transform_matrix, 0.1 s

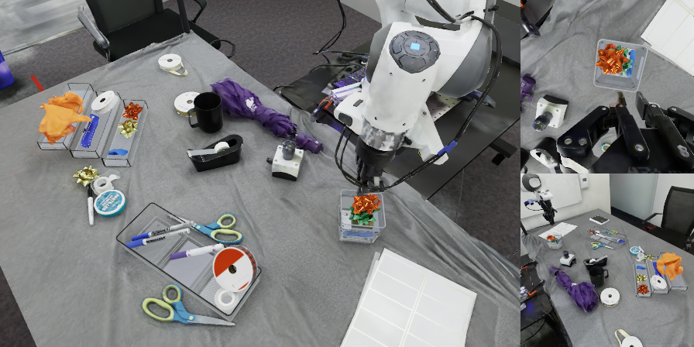R 423 242 204, -5 -5 -100, 62 78 -6, 22. Camera 898 481 852, -40 -48 -78, -77 64 0
matrix: -0.780 0.624 -0.045 0.423 0.625 0.779 -0.046 0.242 0.007 -0.064 -0.998 0.204; gripper: 0.022

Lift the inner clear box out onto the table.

matrix: -0.703 0.709 -0.061 0.433 0.711 0.700 -0.065 0.270 -0.003 -0.089 -0.996 0.170
